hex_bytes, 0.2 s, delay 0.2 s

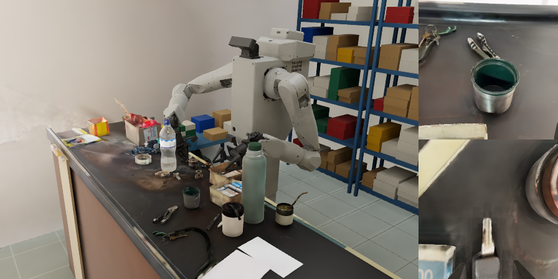R -129 817 1943, 36 93 -8, -23 1 -97, 31. L 51 683 1545, -78 35 -52, -57 -2 82, 89. Camera 844, 0 34 94, 100 0 0

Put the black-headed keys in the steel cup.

7F37FB832800800800A4F800800800800800800027
